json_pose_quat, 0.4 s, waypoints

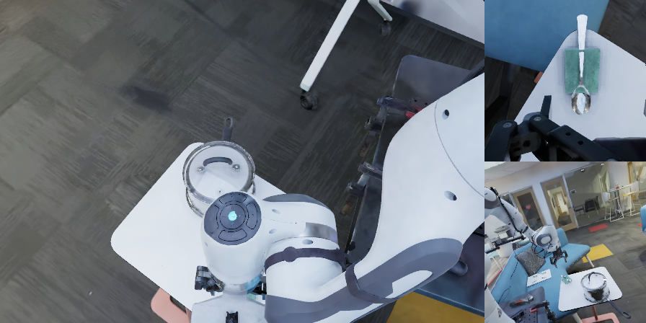R 384 418 155, -2 2 -100, 96 27 -2, 90. Camera 313 594 974, 17 -47 -87, -94 -34 0
{"arm": {"position": [0.384, 0.418, 0.155], "rotation": [0.014, -0.605, -0.796, -0.001], "gripper": 0.090}}

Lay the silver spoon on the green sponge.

{"arm": {"position": [0.383, 0.413, 0.156], "rotation": [0.001, -0.608, -0.794, 0.005]}}
